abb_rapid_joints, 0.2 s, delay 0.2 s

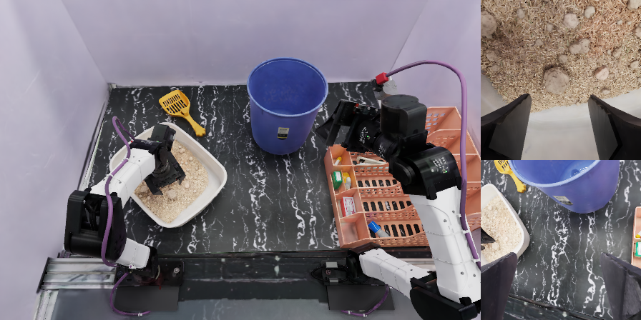R joints 19 60 88 -57 -2 25, 251 -194 375, 82 31 -48, 13 -92 -38, 86. L joints -11 84 56 -50 -11 -45, 258 263 74, 23 15 -96, 57 -82 1, 57. Camera -182 27 972, 51 1 -86, 0 -100 -1
T_ROB_R: MoveAbsJ [18.8,59.9,87.9,-56.7,-2.1,25.5], vmax, fine, tool0;
T_ROB_R: g_MoveTo 86.2;
T_ROB_L: MoveAbsJ [-10.6,83.8,55.5,-50.2,-11.1,-44.7], vmax, fine, tool0;
T_ROB_L: g_MoveTo 57.2;

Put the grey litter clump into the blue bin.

T_ROB_L: MoveAbsJ [-10.5,83.5,55.4,-51.0,-11.0,-44.6], vmax, fine, tool0;
T_ROB_L: g_MoveTo 57.9;
